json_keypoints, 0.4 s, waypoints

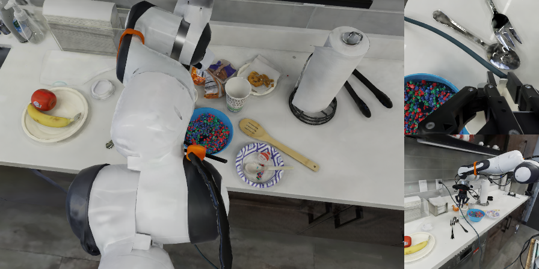R 694 48 146, -14 29 -95, 94 33 -4, 22. Camera 162 -67 915, 45 1 -89, 2 -100 0
{"arm": {"points": [710.6, 13.3, 259.7, 673.8, 41.5, 147.1, 713.4, 55.3, 145.4]}}

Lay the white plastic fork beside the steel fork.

{"arm": {"points": [709.2, 13.8, 256.4, 675.1, 45.8, 143.9, 715.0, 59.8, 143.7]}}
